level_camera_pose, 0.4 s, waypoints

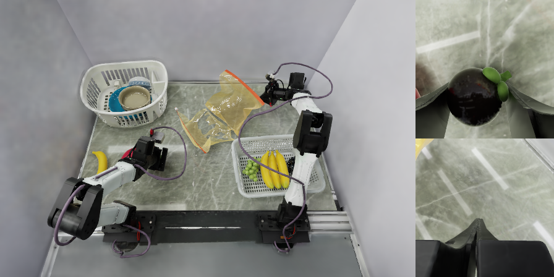R 272 853 747, -74 43 51, 57 1 82, 0. L -215 930 433, 14 78 61, 97 1 -23, 63. Camera 962, 1 86 51, 100 -1 0
R568713437426543551557501582000 L446733358514578561597501477063

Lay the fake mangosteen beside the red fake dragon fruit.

L446732358514578561597501477074
